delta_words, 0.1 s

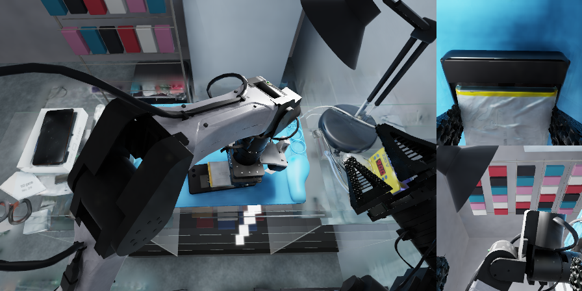R 215 323 170, -39 0 92, -2 100 -1, 94. L 37 550 234, -16 99 -3, 14 -1 -99, 65. Camera 572, -1 87 49, 100 1 0

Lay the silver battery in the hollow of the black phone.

R right 0 tipaway 0 open 1 L right 8 up 2 away 2 tipright 2 close 6
